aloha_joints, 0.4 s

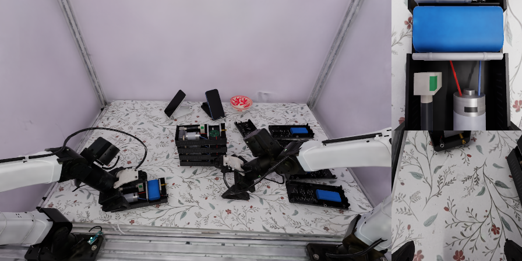R joints 48 91 44 -6 -27 -31, 192 -71 71, 4 71 -71, 100 -4 1, 93. L joints -31 62 27 -37 15 41, 154 255 39, 14 -38 -92, -96 -27 -4, 84. Camera -186 2 643, 74 4 -67, 4 -100 -1
[-0.543, 1.083, 0.478, -0.646, 0.261, 0.712, 0.89, 0.838, 1.581, 0.772, -0.103, -0.474, -0.535, 0.99]

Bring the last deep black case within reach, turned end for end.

[-0.548, 1.107, 0.515, -0.562, 0.338, 0.726, 0.75, 0.837, 1.590, 0.801, -0.137, -0.507, -0.552, 1.00]
